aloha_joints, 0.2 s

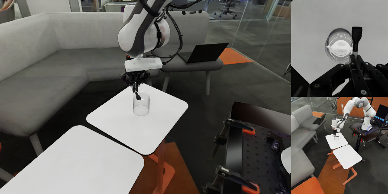R joints -9 41 -7 -108 8 150 25, 600 -171 122, 0 0 -100, 74 67 0, 10. Camera 311 403 569, 30 -74 -61, -91 -41 4
[-0.160, 0.723, -0.118, -1.890, 0.145, 2.615, 0.440, 0.11]

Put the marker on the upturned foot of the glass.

[-0.192, 0.692, -0.108, -1.962, 0.152, 2.654, 0.394, 0.00]
